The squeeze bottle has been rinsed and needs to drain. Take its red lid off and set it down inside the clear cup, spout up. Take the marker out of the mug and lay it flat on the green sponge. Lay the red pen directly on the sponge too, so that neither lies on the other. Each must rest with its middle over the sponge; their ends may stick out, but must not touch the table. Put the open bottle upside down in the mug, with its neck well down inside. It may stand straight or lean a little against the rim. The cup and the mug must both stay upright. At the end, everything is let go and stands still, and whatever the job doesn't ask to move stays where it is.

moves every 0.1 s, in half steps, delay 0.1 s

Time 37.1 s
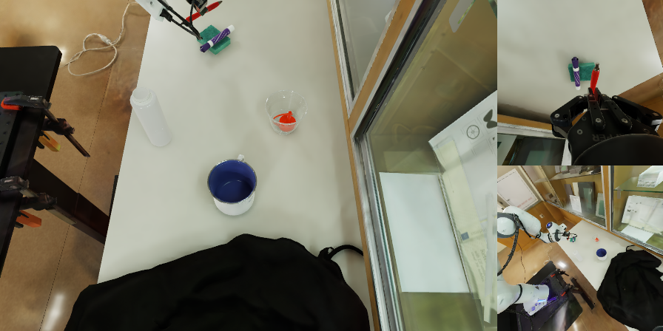C563 R467652442530590530433497574010e393515372

R530602502498494494490
R531578493498496494490
R527560491496498495490
R523542494496498495490
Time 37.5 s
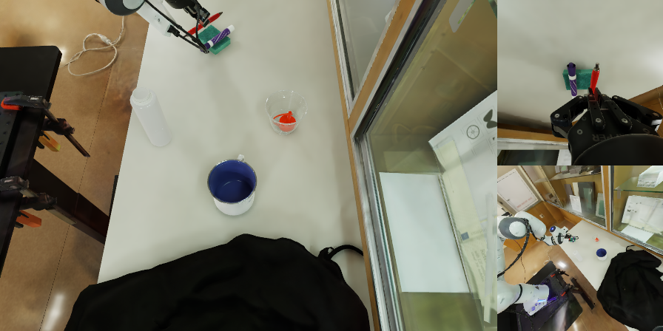C563 R467664443530590532431497572010e397524376

R523530497496498495490
R522524495496498495490
R522524495
R522526492
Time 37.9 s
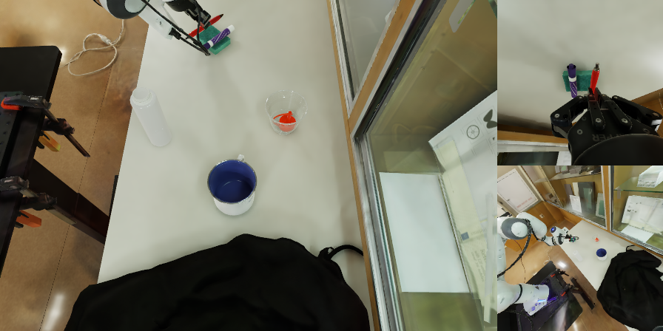C563 R468664444530590532431498572010e397525376

R521526491
R518524493
R512520498
R507512502
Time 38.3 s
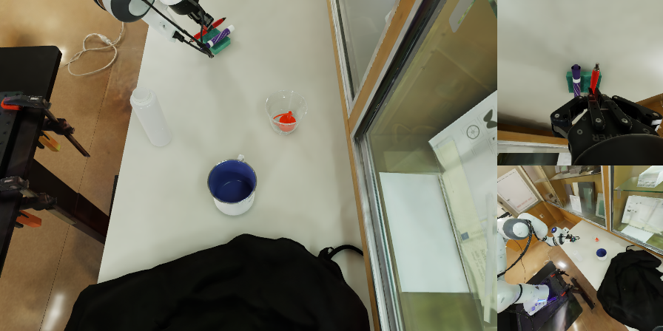C563 R470667442531590530430500571010e398527377

R503504503
hold
R498494501
R499494498
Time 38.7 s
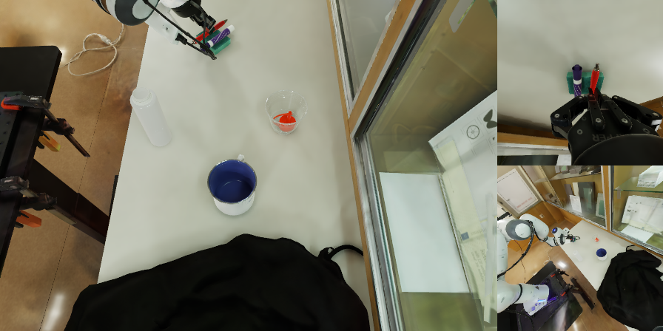C563 R471668443532590531430500571010e398529378

R497496497
R497496497
R497496497
R496496495
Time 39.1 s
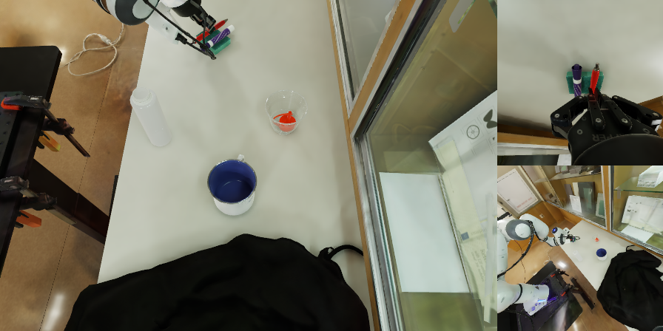C563 R471668443532590531430500572010e398529378

R497496497
R496496495
R497496497500500500514
R497496497500500500514
R496496498500500500514
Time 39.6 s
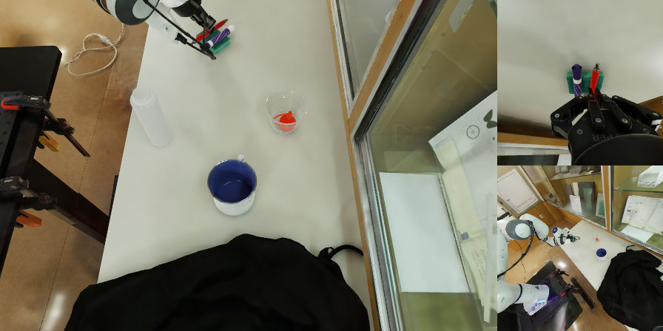C563 R471668443532590531430500572015e398529378

R495496497
R495498497
R495498497
R497500497
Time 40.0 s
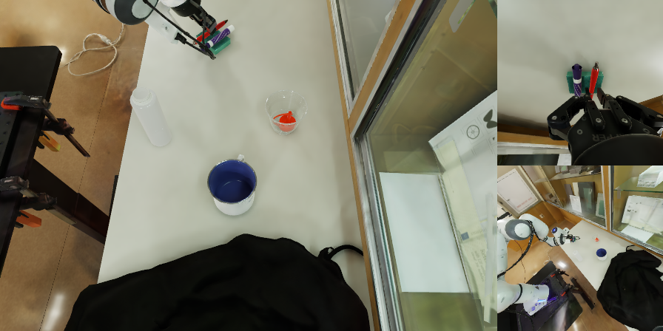C563 R471667443532590531430500572024e398528378

hold
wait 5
R501490502
R501478502
R498444494497500503500
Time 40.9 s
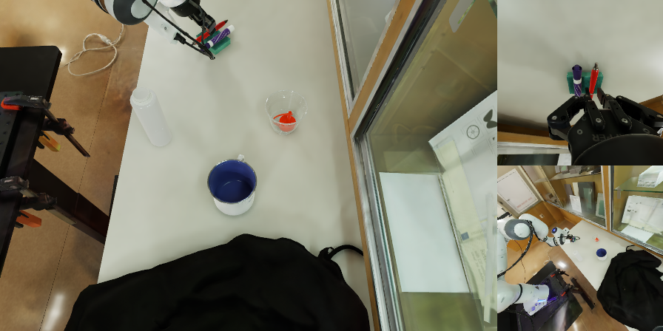C563 R470667443532590531430500572024e397527377

R496412485491500505500
R483414447467496516500
R471424410444492530500
R464446385428490538500
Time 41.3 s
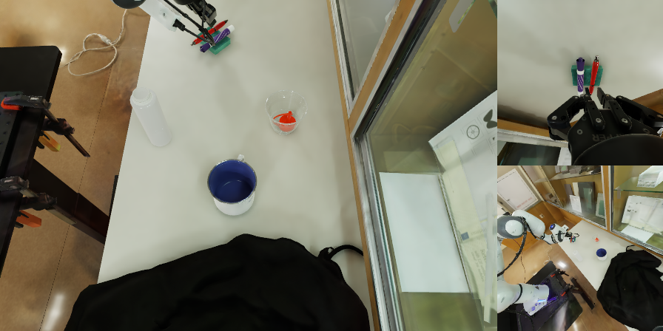C563 R471658440529593524430503571024e394520376

R465466377421486543500
R469486381420484547500
R473504390421482548500
R478516400423482552500
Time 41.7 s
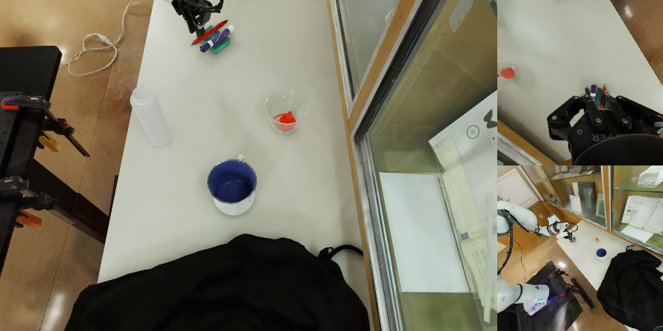C563 R464651417504598481424516563024e389513375

R485528404424482556500
R488538409427484559500
R491544412428486561500
R491550415431488564500
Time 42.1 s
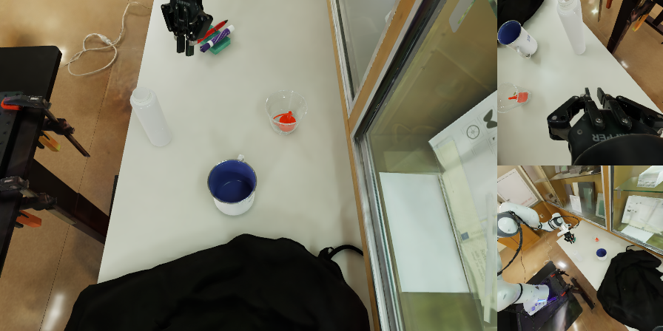C563 R459650398481581444416517552024e393525381

R489552416432490568500
R484556420439494565500
R484562423445496560500
R494556451467496539500
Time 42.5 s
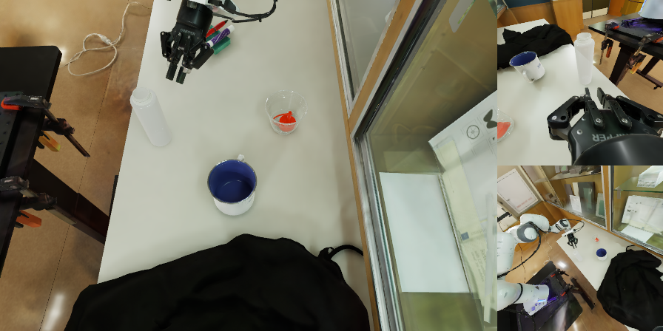C563 R453654382463550422412508546024e398546387

R503546475486496524500
R504524502498498514500
R499506511504500512500
R497502515506500511500
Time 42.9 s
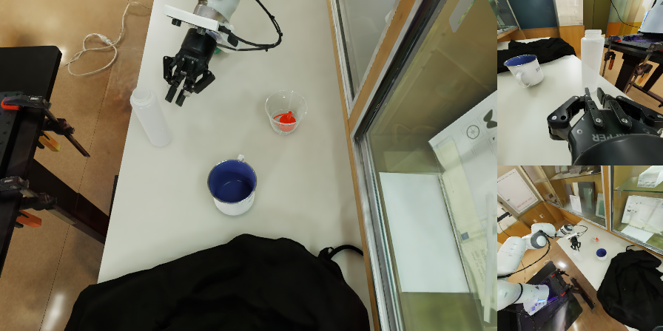C563 R453660375460536416411505545024e399565388

R493506513504500512500
R489508512504500512500
R488510510504500512500
R489512512503500510500
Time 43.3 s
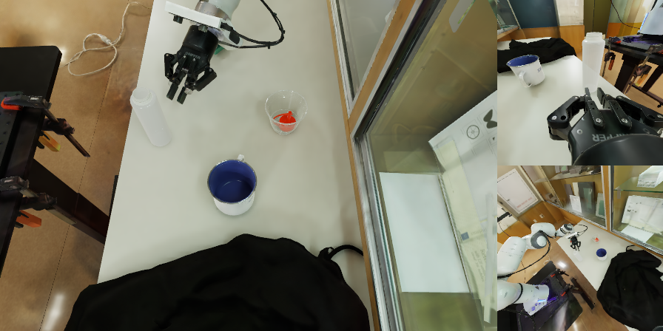C563 R454659375460536416410504544024e399565388

R490512510502502506500
R492512509
R493508508
R497504505
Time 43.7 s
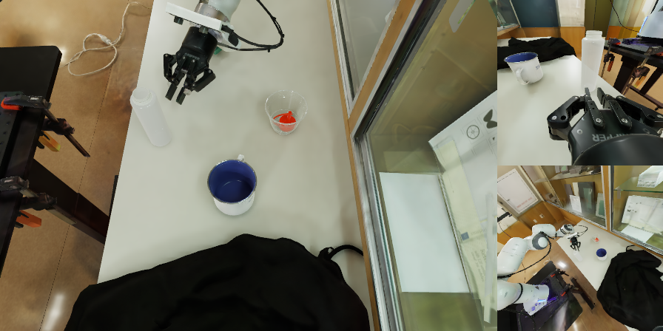C563 R453661376459535416410500544024e399568388

hold
hold
hold
hold
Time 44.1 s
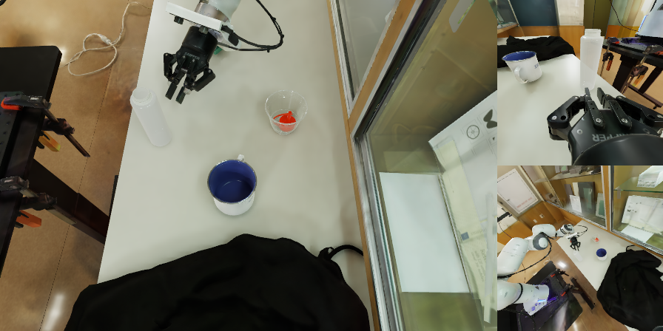C563 R453661377459535416410500544024e398569388

hold
hold
hold
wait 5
R494504489500500500540
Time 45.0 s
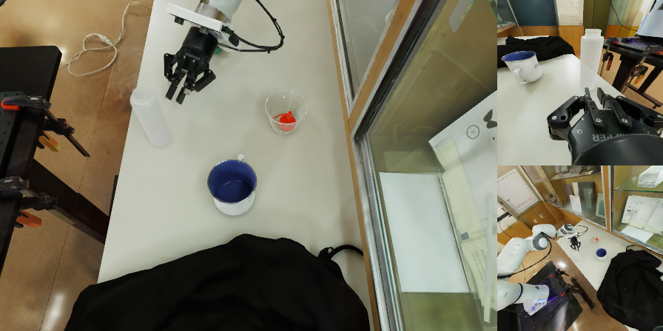C563 R453661376458536416411500545024e399569387

R491508479500500500540
R478520454500500500540
R470528431502500499540
R462530415503500497540
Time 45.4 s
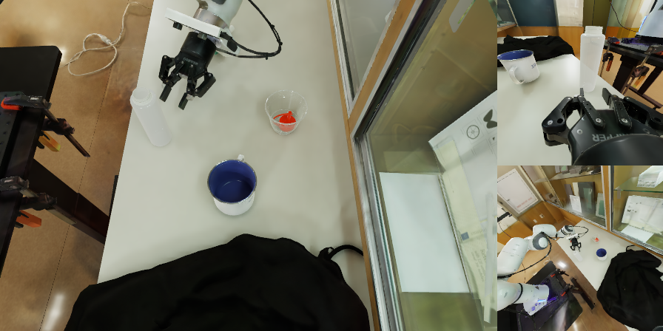C563 R451663373457535416411499545052e399567387

R456528407502498496531
R459516417500498497521
R465508428499496496512
R479498448499494496500
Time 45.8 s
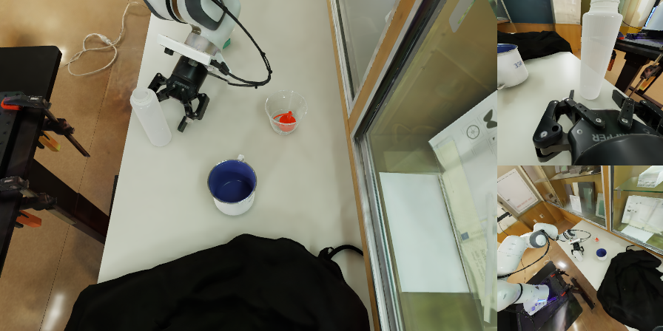C563 R444670361454535418412498548088e401559384

R488494463499492496500
R498492476499492496500
R505490483498492494500
R510492487499492493500
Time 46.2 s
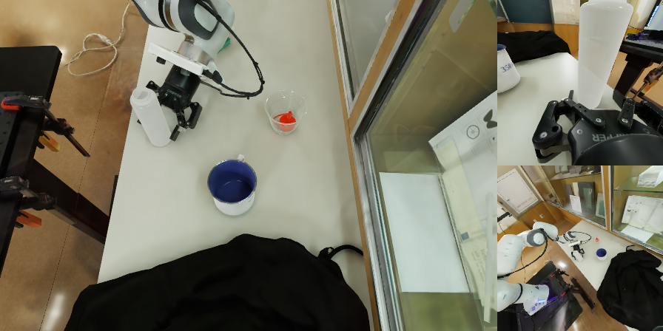C563 R441671357454535418412497548088e402556383

R514492489499492493500
R514494489498492494500
R515494490498492494500
R511494491499492496500
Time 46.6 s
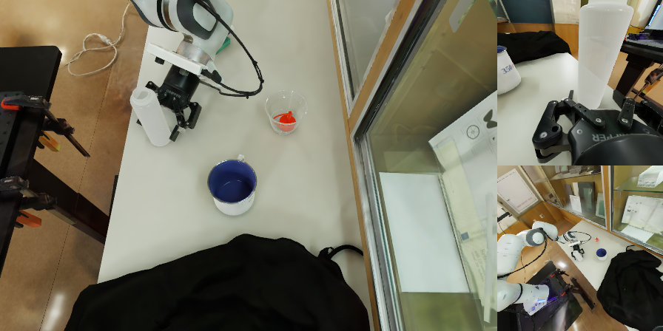C563 R441670357455535418412498547088e402554383

R508496494500494497500
R503496497
hold
hold
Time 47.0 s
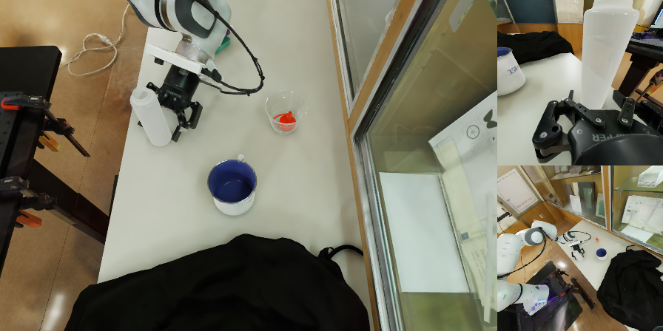C563 R442670356458536417411499545088e402552383

hold
hold
hold
hold
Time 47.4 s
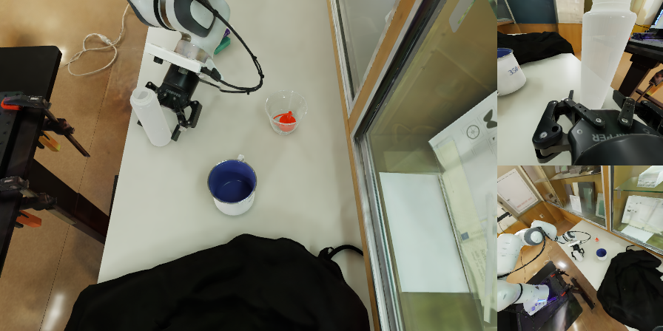C563 R442669356459536416410500544088e401552383

hold
hold
R500502500500502500460
R500504500500502500460
R500504500500500500460
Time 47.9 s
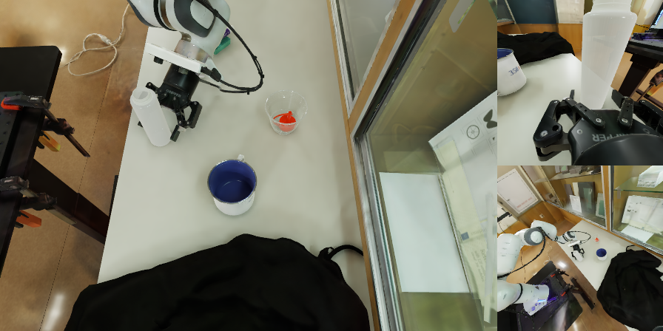C563 R442669356459536416410500544079e401552384

R501504502500500500460
R501504502500500500460
R501504502500500500460
R501504502500500500460
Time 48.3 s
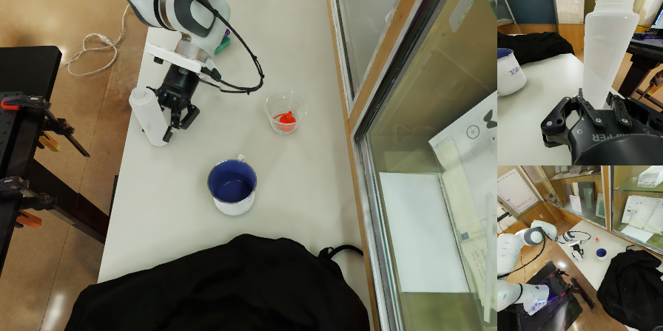C563 R442669356459536416410500544052e401552384

R501504502500500500460
hold
hold
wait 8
R501490502
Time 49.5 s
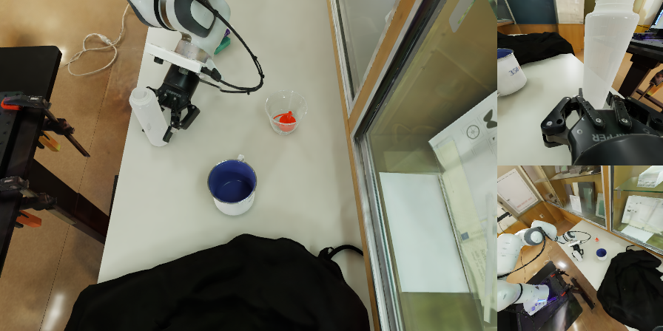C563 R442669356459536416410500544051e401552384

R501478502
R500436500496502495490
R502394499491502489490
R505352493470506457490
R503322485451510429490
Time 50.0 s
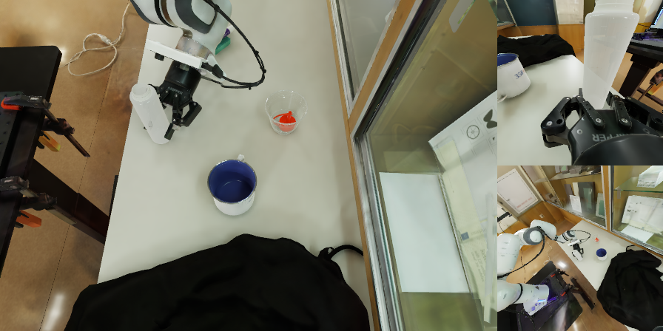C563 R445665356460536416411506545051e400550385

R503316475436510405490
R499324467431510392490
R504340453431506383490
R510352443435502381490
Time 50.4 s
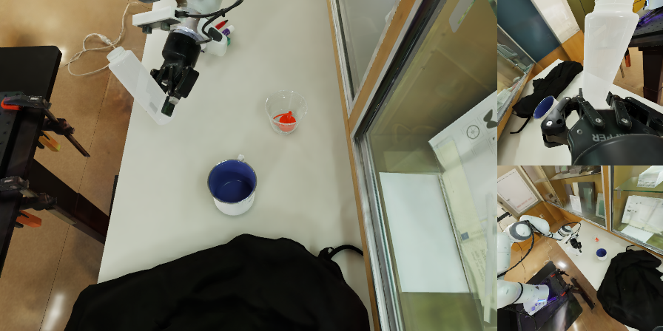C563 R450644355471527408429559540051e394539391

R520366432439498377490
R528376426445494375490
R537390419454488373490
R543402416460482371490
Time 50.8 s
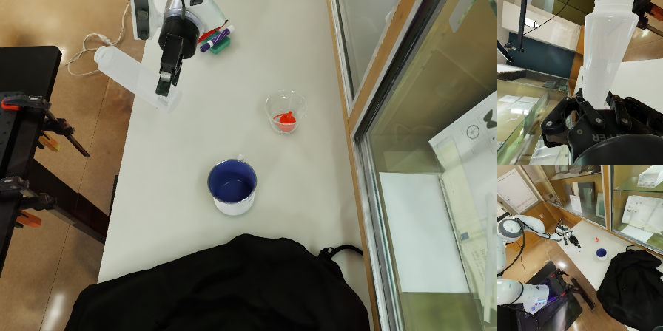C563 R459625348487508401492599509051e385534398

R548414410465478371490
R551422407471474372490
R557434405474468372490
R559442404477464372490
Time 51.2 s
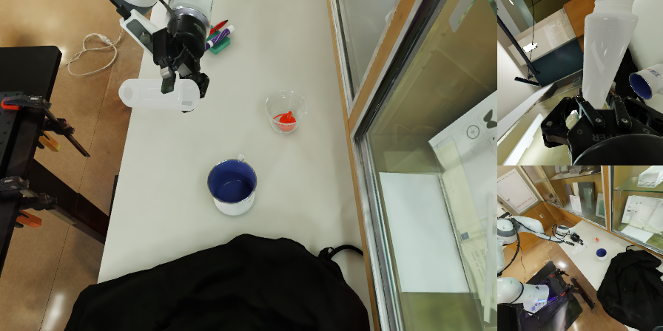C563 R469614338500497400551586498051e382534401

R561450404481460374490
R563454403484456374490
R569466398489456388490
R574478394493458403490
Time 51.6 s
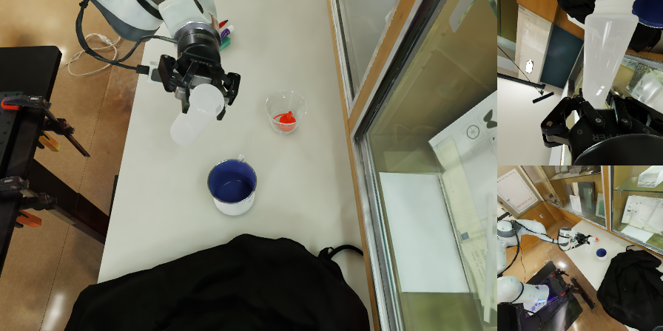C563 R482607327515483403593535508051e381541404

R551502413495472437490
R530520435497486464490
R509522457499496486490
R501514469
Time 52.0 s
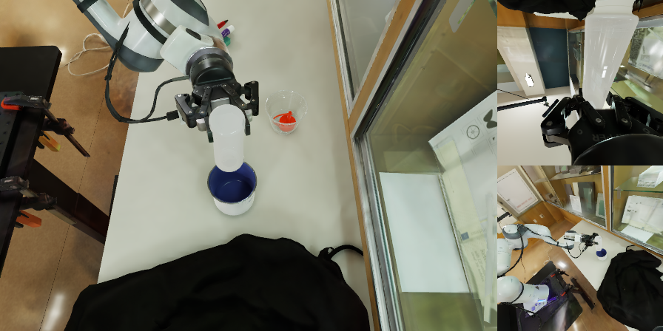C563 R491608318524474407597501525051e383551404

R493504472
R489498470503506500490
R486496467503506503490
R484496464503508503490
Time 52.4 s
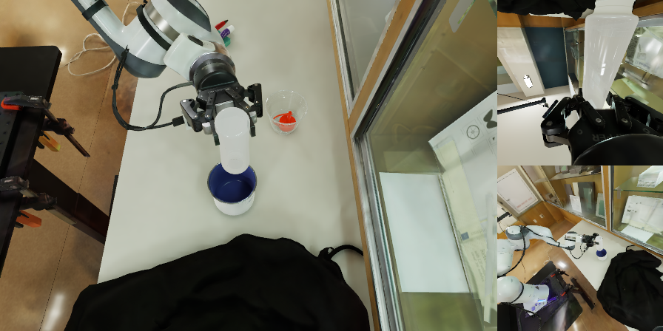C563 R493609318525473407596499526051e384554404

R484496467503508503490
R486496476503506503490
R487496487
R492496499
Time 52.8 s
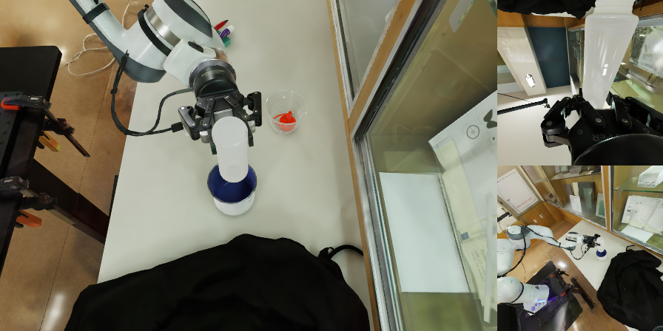C563 R492609314522472407597499523051e385553403

R494498505
R496500508
R498504507
R497504505
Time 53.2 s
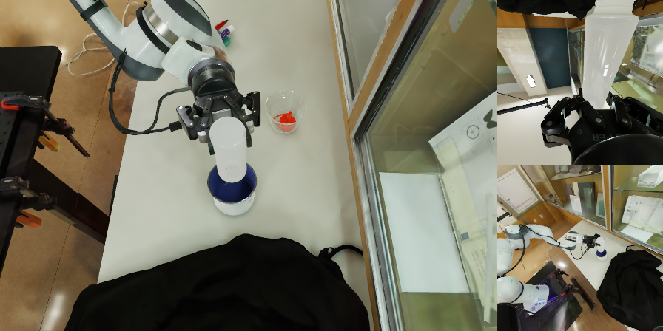C563 R491608314522474406597499523051e385552403

R498504504
hold
hold
hold
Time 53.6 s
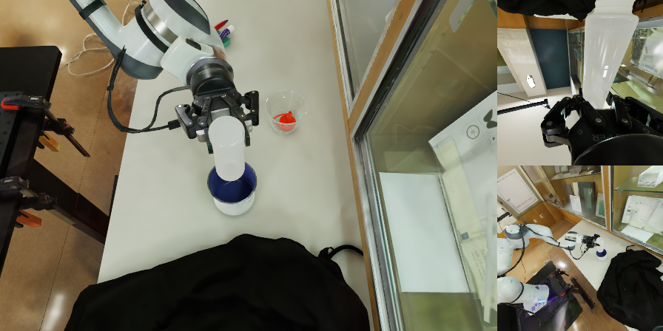C563 R490609314522474406597500523051e385551403

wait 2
R506512498
R510526497
R510562497
R510594497
R511618494
R509628492
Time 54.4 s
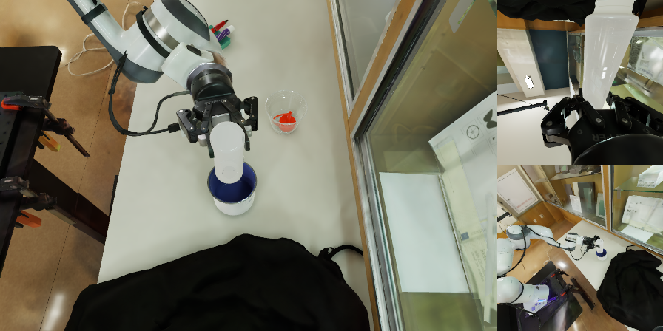C563 R491615315524476406597503524051e386554402

R507614492497502493490
R502596493495504491490e532584464
R499568496497504490490e528560467
R496548495498504491490
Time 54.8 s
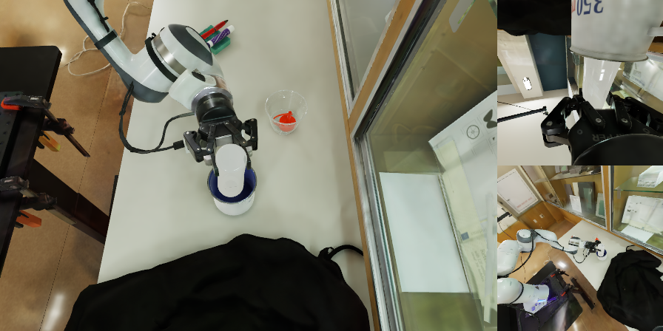C563 R491631315525476406597504525051e389564400

R501526494498504491490
R502512496498504491490
R501508494498504491490
R499510493497504493490
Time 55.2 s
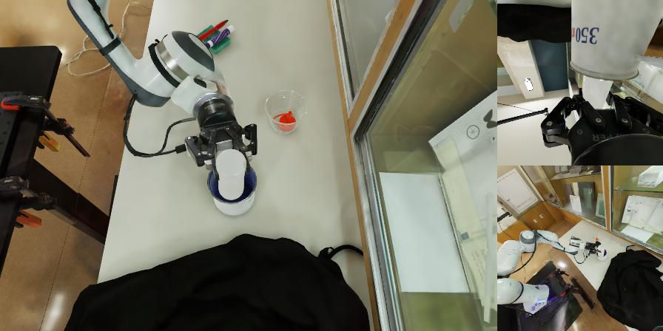C563 R491634315525476406597503525051e391567398

R497510493498504494490
R497512493498504494490
R498512494498502494490
R499510496
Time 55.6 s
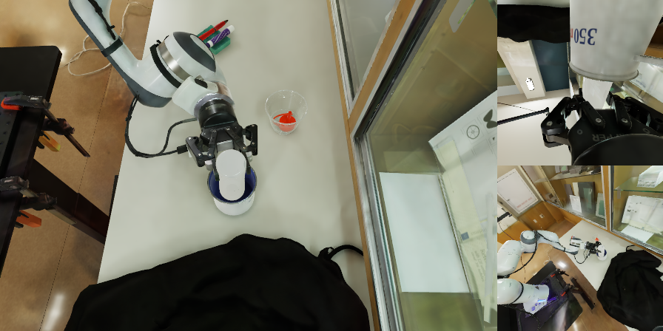C563 R491635314523475406597501524051e391568397

R499506498
hold
hold
hold
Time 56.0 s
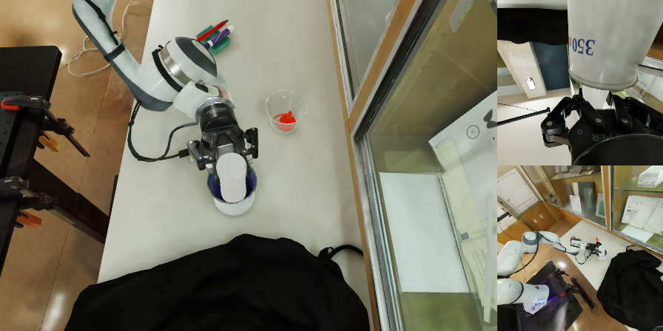C563 R491636314523473406597500524051e392569396

R497496500
R497496500
R499496498
R499496498
R499496498
R499496498
R499496498500500500536
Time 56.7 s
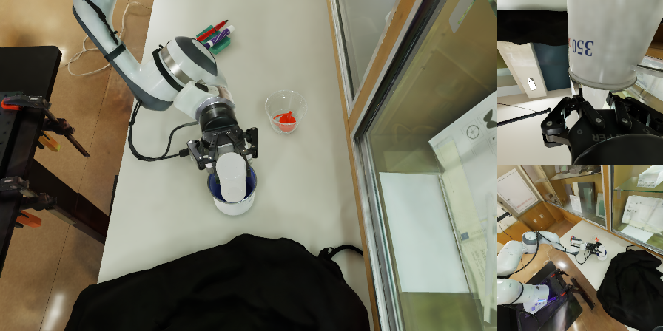C563 R491636314523474406597500523051e392570396

R499496498501500502536
R497496500501500502536
R497498500501500502528
R498500501501500502519
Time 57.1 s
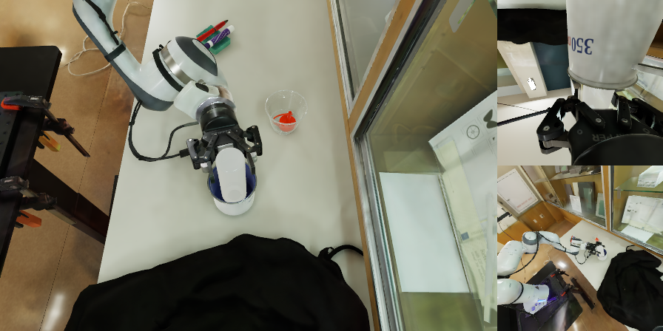C563 R491635314522474406597500523074e392570396

R498500501501500502509
hold
hold
hold
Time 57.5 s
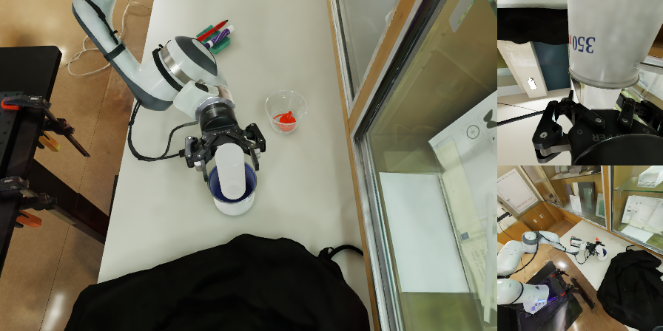C563 R490635314522473406597500523088e392569396

hold
hold
hold
hold
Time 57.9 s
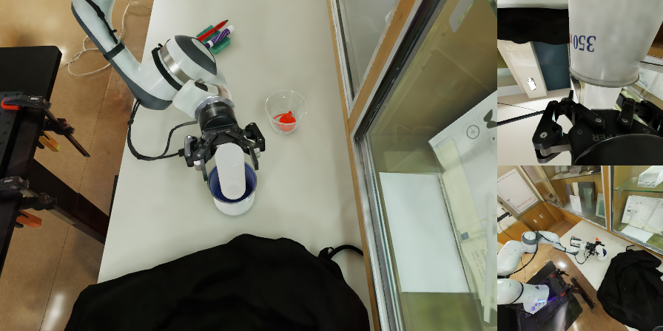C563 R490635314522474406597500523088e391569397

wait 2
R499494508
R497488518
R491472540
R484458559
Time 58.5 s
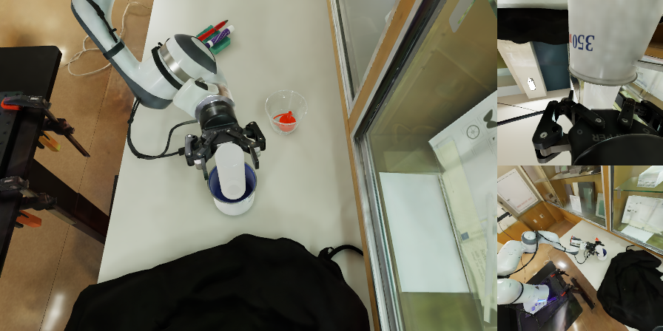C563 R491635316523475406597501524088e390567398

R480450570
R474444573
R476452556e482454519
R477462539e489464512
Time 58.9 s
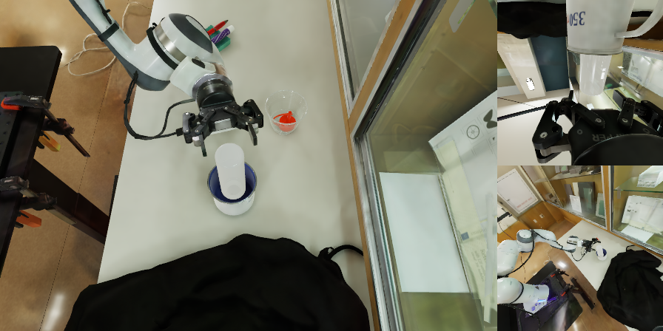C563 R490629325524475406597501525088e387563401

R483478517
R488486504
R492490499
R493492501
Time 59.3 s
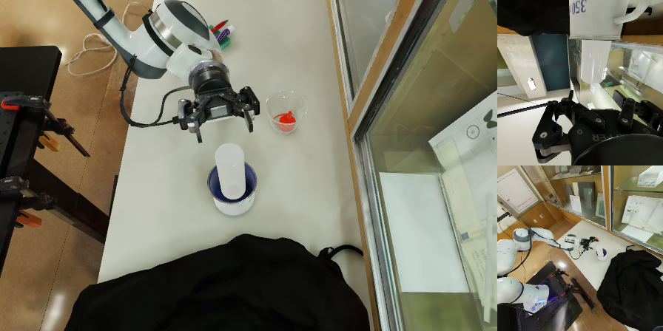C563 R488626328523476406597500524088e386560403

R494492502
R495492504
R498494504
R503494503
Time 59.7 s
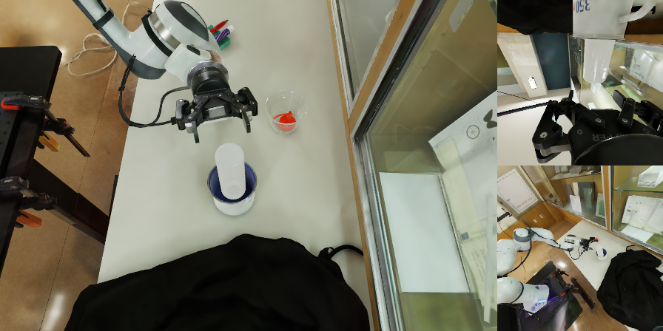C563 R487626328522475406597501523088e386560403

R504496502
R504498499
R505502496
R503504495
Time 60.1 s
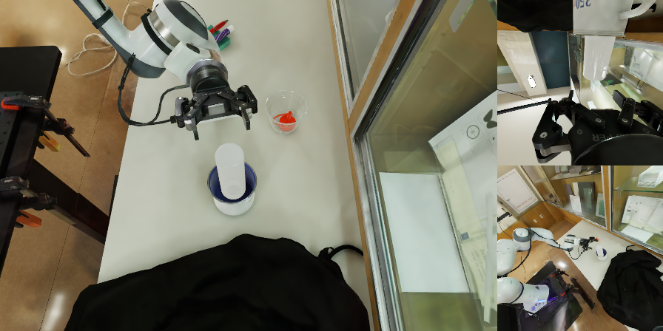C563 R487625329523474406597501523088e386559403

R503504497
hold
R503502503
R503502503
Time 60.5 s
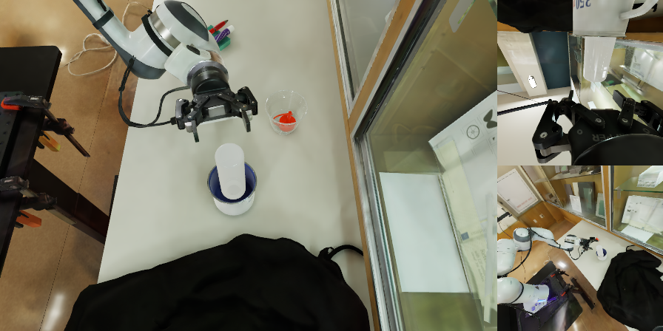C563 R487625328522474406597501523088e386559402

hold
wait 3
R487498503
R472498507
R437494517
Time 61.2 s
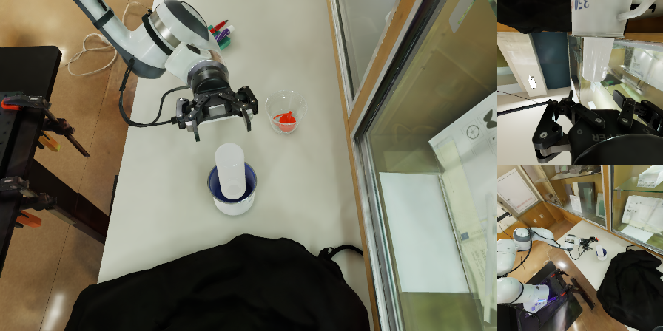C563 R487625329522474406597500523088e386559403

R403488527
R372482536
R355478540
R351476535e398434559
